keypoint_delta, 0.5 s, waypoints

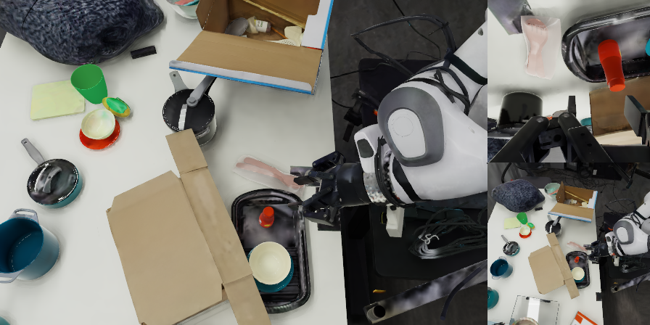R 82 734 309, -68 71 17, -24 -1 -97, 51. Camera 854, -3 89 46, 100 3 0

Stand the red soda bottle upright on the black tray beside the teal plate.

done
